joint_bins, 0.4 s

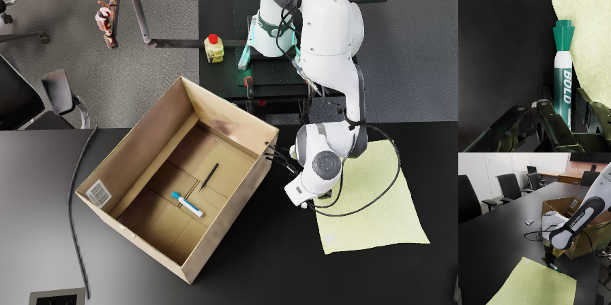R joints 7 46 0 -107 7 145 16, 577 81 14, -15 4 -99, 26 97 0, 31. Camera 1000 -174 1149, -46 0 -89, 2 100 -1

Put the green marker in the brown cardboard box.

127 128 129 128 128 127 127 1
